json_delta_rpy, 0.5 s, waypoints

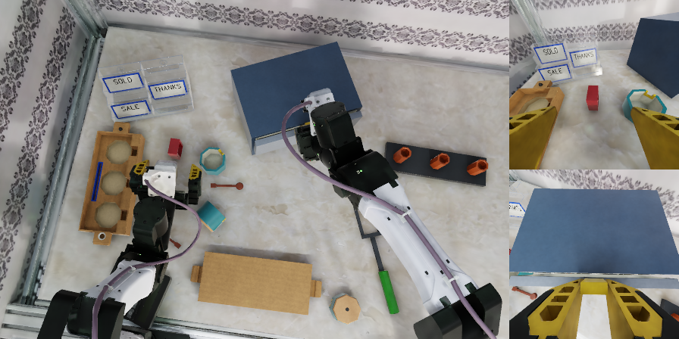R 490 2 148, 59 27 -76, 41 -91 0, 26. L 384 298 79, 93 7 -37, 5 -100 -7, 93. Camera 188 83 946, 24 3 -97, 13 -99 0

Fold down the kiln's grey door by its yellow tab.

{"right": {"position": {"x": -51.0, "y": -19.4, "z": -16.0}, "rotation": {"roll": 3.5, "pitch": -7.4, "yaw": -0.3}, "grip": 0.25}, "left": {"position": {"x": 0.1, "y": 0.0, "z": 0.1}}}
